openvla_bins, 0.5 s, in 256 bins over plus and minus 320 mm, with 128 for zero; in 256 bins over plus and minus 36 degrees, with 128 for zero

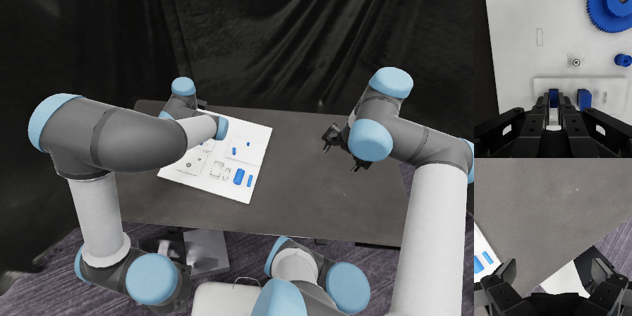R 301 3 778, -4 54 84, 72 60 -35, 85. L -188 -86 1130, -3 53 85, 95 28 -14, 9. Camera 963, 3 -52 -85

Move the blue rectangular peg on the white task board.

128 128 128 128 128 128 255 128 127 127 129 128 127 81
